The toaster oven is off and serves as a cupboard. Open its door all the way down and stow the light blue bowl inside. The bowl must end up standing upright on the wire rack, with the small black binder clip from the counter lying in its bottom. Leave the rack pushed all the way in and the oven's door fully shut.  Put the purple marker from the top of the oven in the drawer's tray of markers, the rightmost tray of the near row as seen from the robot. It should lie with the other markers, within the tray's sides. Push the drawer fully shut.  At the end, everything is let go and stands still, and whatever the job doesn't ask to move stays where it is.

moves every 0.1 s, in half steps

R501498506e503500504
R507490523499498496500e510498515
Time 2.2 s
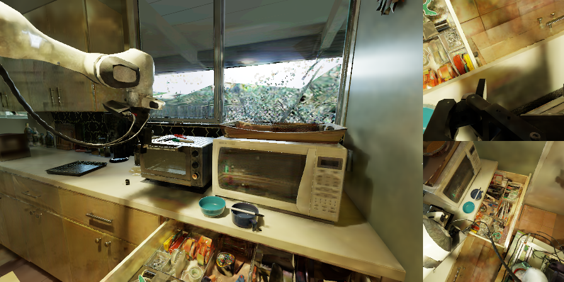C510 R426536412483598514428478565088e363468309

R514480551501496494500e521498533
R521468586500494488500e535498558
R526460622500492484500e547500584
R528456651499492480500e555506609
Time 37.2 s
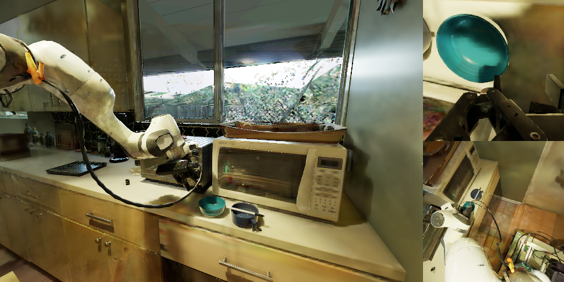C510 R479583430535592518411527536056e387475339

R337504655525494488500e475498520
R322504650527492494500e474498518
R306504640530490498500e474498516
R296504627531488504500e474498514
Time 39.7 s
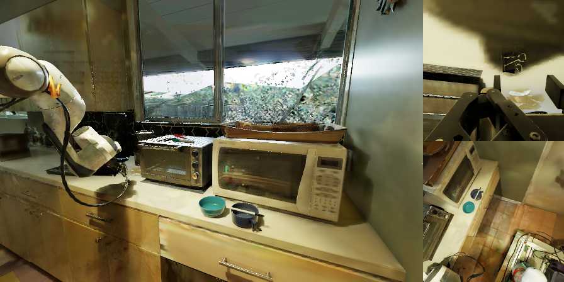C510 R371587478508579561401500513056e375476349

R499494494
R501492496
R503492495
R504494497
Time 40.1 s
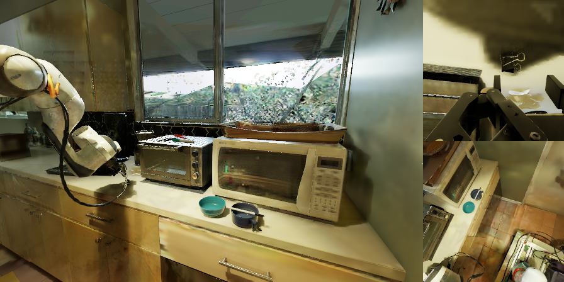C510 R370586478508579561401500513056e374475348

R504498497
hold
hold
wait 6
R505522518
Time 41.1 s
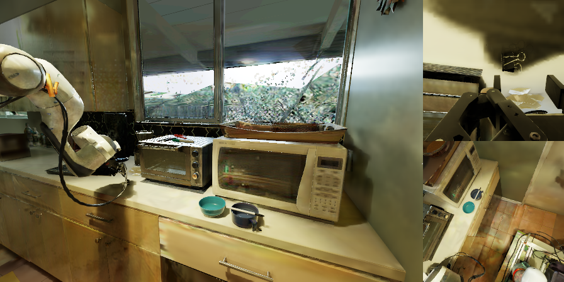C510 R371586477508579561401500513056e374475348

R507542533500502500500
R505558550
R503564562500504502500
R499562565
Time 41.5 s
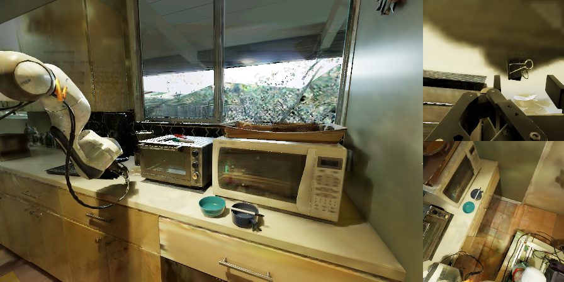C510 R373592480509579561401500515056e376478353

R497554561
R496546555
R495538549
R496530541
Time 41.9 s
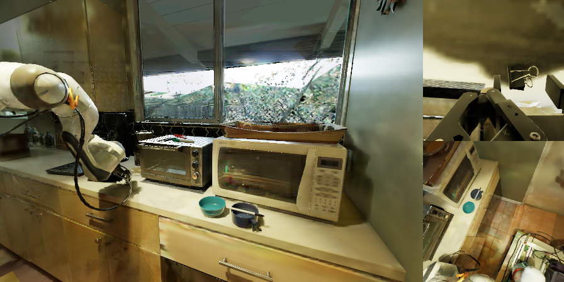C510 R373597484509579561401500515056e378482359

R495528537
R497526533
R497526533
R496524529
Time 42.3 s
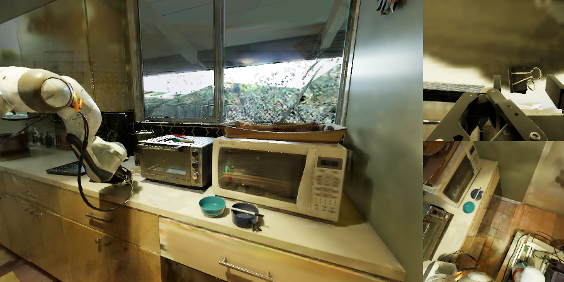C510 R373599486509579561401499515056e379484362

R494522527
R494522527
R494518525
R495516521
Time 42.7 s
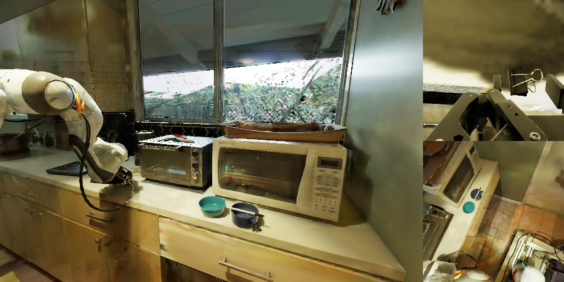C510 R373600488509579561401499515056e379485363

R495514519
R495514519
R494514517500500498460
R494514517500500498460
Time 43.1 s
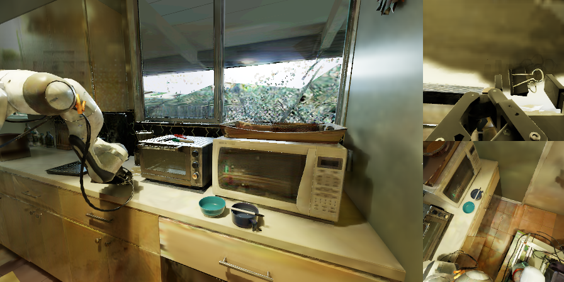C510 R373601488509579561401500516049e379485364

R494512515500500500460
R496510513500500500460
R499506506500500500465
R500506500498500500470
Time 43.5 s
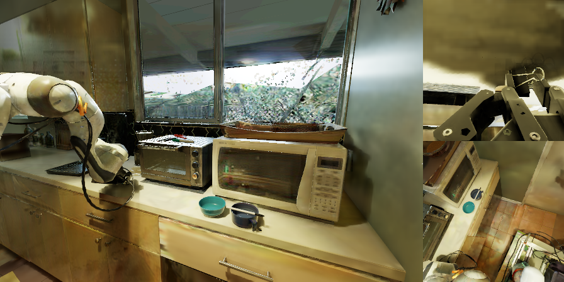C510 R373601490509578561401500515030e379487365

R501506496498500500471
R501506494498500500471
R501506494
R501506494
R501506494
R501506494
R501506494
R501506494
R501506494
R501506494
R501506494
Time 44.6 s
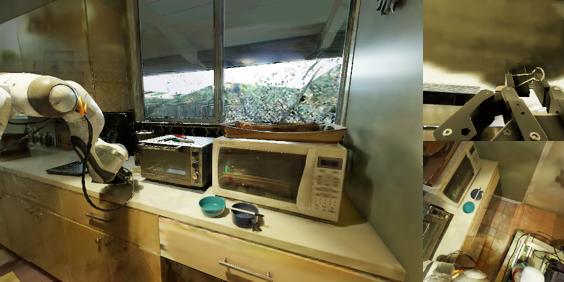C510 R373601491509578561401500516029e379487365

R501506494
R501506494
R501506494
R501506494
R501506494
R501506494
R501506494
R501506494
R499470482
R498434470
R515420449492506501490
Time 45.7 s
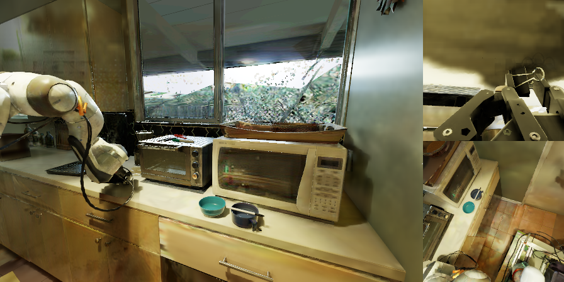C510 R373600489508580559401498517029e379485363

R533408435490512499490
R549402424486516498490
R539418436492510497490
R541422433490510498490
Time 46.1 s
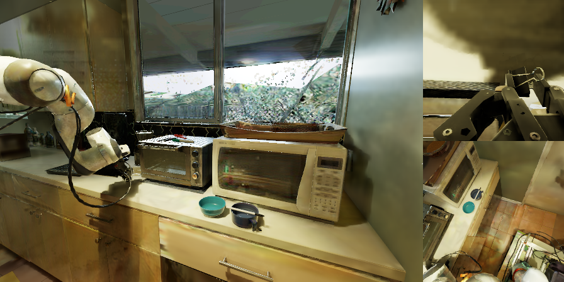C510 R379593482510585551403497524029e379479354

R545426433488514498490
R555422431486518498490
R541428449491512495490
R547428451493512495490
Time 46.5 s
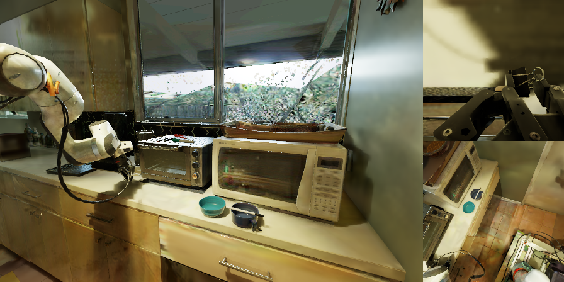C510 R386588473511590542405497532029e376474345

R555432449492512497490
R569432445490514498490
R555436462495510495490
R557440463497504494490
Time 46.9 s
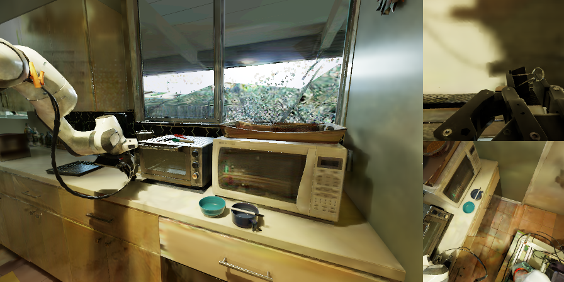C510 R394585465511593534407498538029e372472340

R563444462495502497490
R579446458495500497490
R566448470
R571450473499500494490
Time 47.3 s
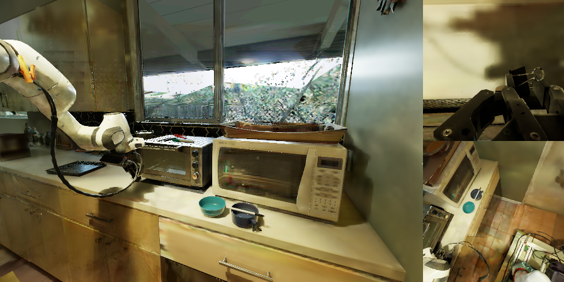C510 R403584459510595529407498538029e371471337

R573454471497500496490
R582454468495500497490
R568452480
R572450483499500496490
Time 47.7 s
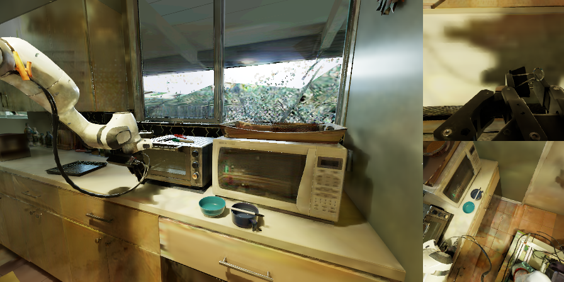C510 R413584452508597524407498538029e372471336

R576450483497500496490
R588450479495500497490
R571450489
R574452491500500498490
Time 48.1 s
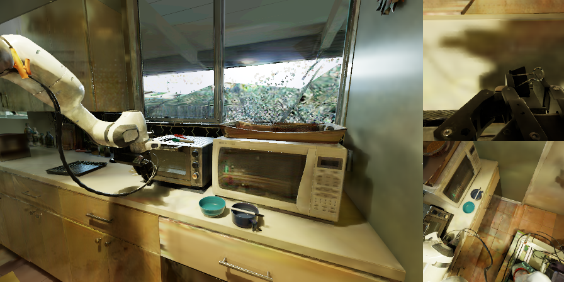C510 R423583447507598520407499538029e374471336

R577456489498500498490
R591458485496500499490
R576460495
R580462496498500498490
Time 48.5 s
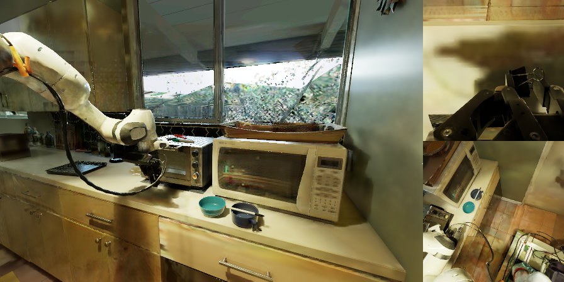C510 R433583441505599515408499538029e376471335

R584464496496500501490
R596464490496500501490
R581464500
R587464497497500496490
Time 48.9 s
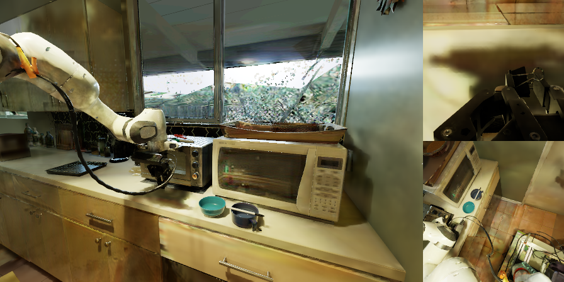C510 R443583437502599511408498538029e380472337

R590466495497500496490
R601464489495500497490
R588464495497500494490
R594466494499500492490
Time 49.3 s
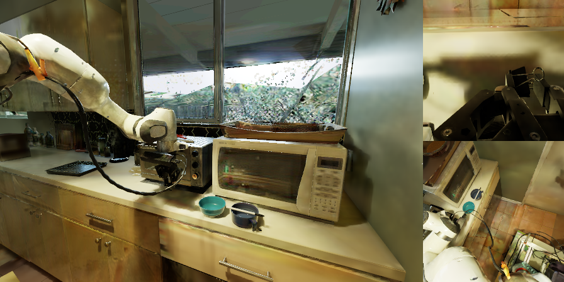C510 R452583433499600509408496538029e385474338

R600468491499498492490
R611466484497498492490
R594466490499500490490
R598466490499500490490
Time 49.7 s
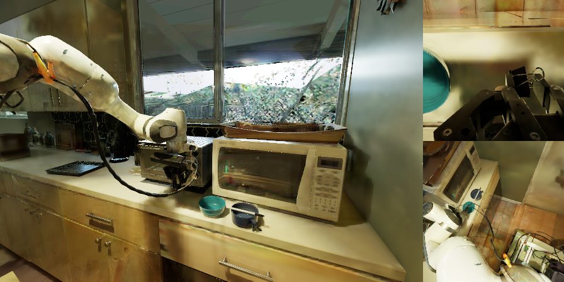C510 R463583429498600507408496538029e390476339

R601468489499500490490
R613466485497498490490
R596466490499500490490
R601468489499500492490
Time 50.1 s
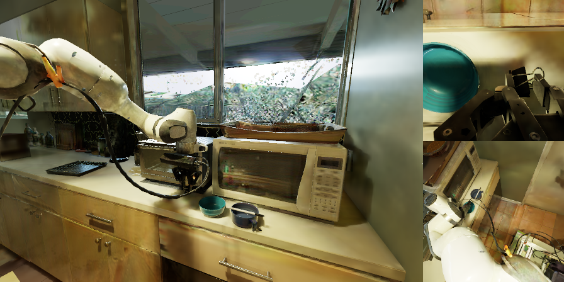C510 R473583425498600506408496538029e395478340

R605468487497500492490
R611468484497500490490
R600466489497500490490
R592468493497500490490
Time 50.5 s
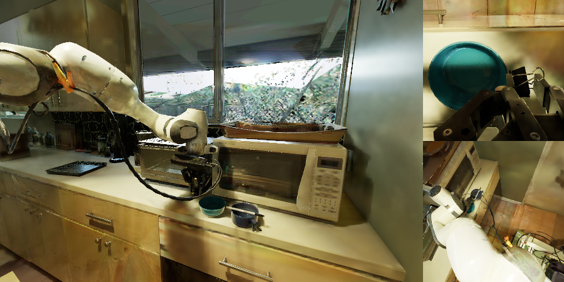C510 R483584421497600504408496538029e400481341

R582466496499500490490
R578466497499500490490
R574466495499500490490
R568464494499500490490
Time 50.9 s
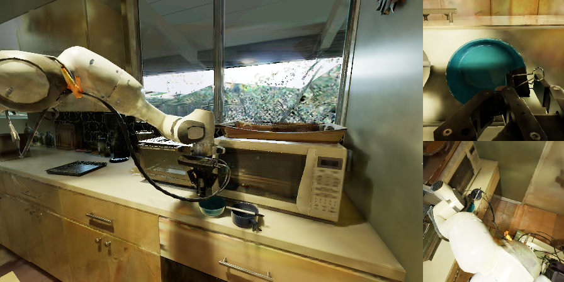C510 R489584420496600504407495538029e404483341

R562464497499500490490
R558464497498500488490
R556464498498500488490
R554464496496502488490
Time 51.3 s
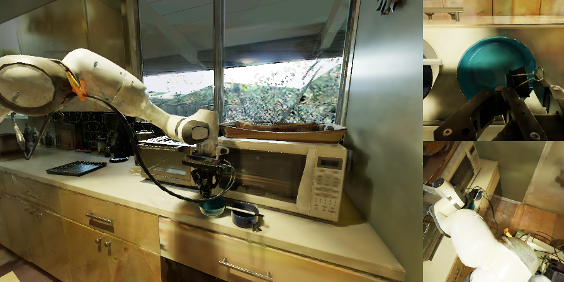C510 R493585419496600504407495537029e407485342

R554464496497502490490
R548464497499502490490
R544464500498500488490
R540464500498500488490
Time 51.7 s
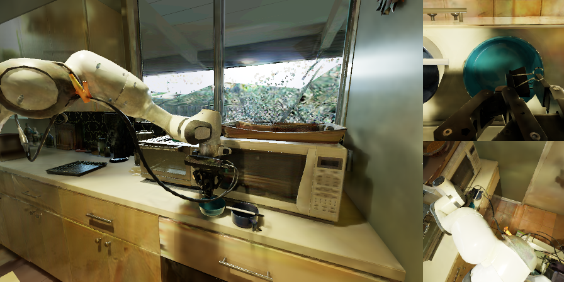C510 R495585418496600503407495537029e408486342

R536462501498500488490
R535462501498502488490
R535462501498502488490
R529468502501502490490
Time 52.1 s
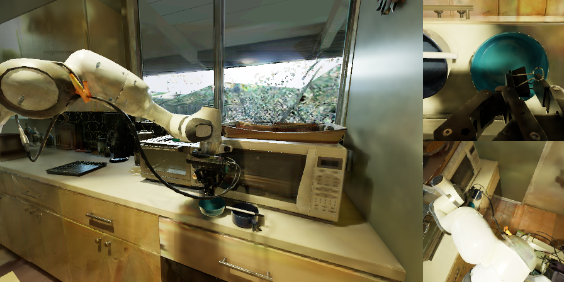C510 R498582418499600503407498536029e408486342

R518478501499504494490
R508490499
hold
hold
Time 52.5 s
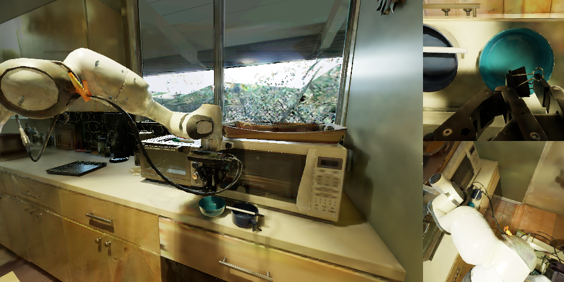C510 R500580418501600502407500538029e408486342

R496502501
R496502501
R496502501
R496502503
R496502503
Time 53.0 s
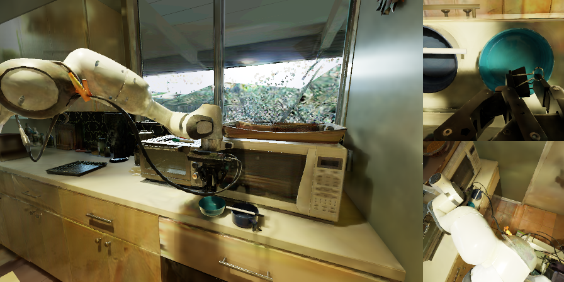C510 R500580418501600502408500538029e408486342

hold
hold
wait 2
R502532498
R504558499
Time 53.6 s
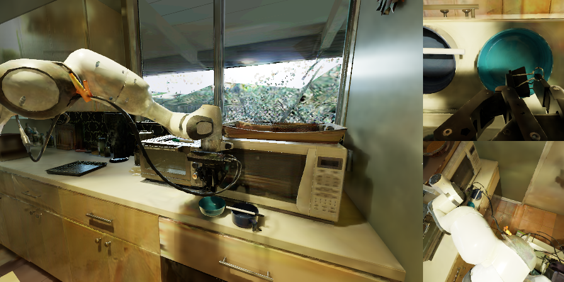C510 R499581418500600502408500538029e409487343

R506574499
R508576503
R508566503
R508550503
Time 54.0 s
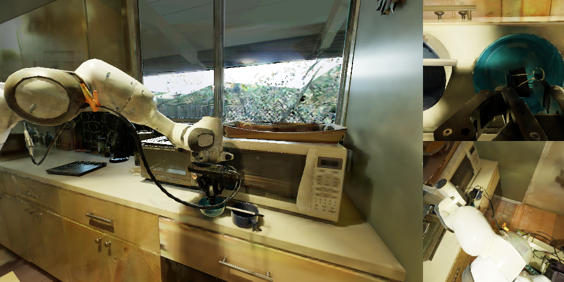C510 R499592418499600501407499538029e411489344

R508538503
R508528501
R508522501
R508516501
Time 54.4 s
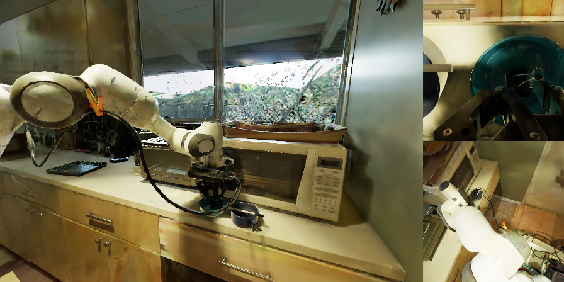C510 R499597418499600501407499538029e413491344

R508514501
R508516501
R508518501
R508518499
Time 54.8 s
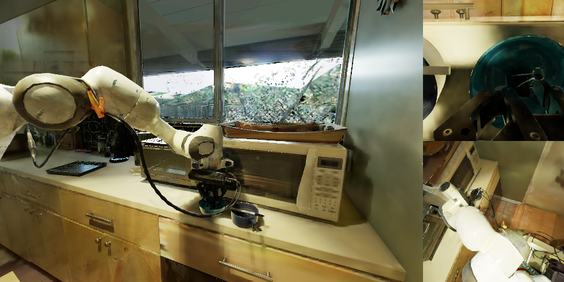C510 R499599418499600501407499538029e413491345

R508516499
R508510499
R508506499
R508504499503500495515
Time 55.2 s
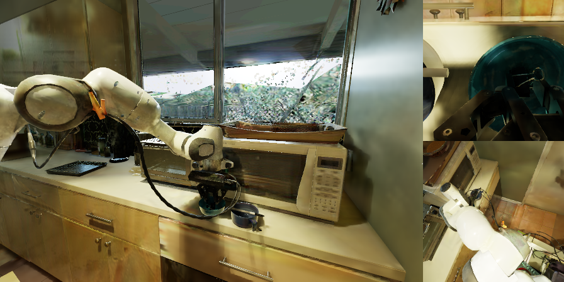C510 R499600419499600501407499538029e414492345

R508504499503500495515
R506504497502500498515
R501504496500500498508
hold
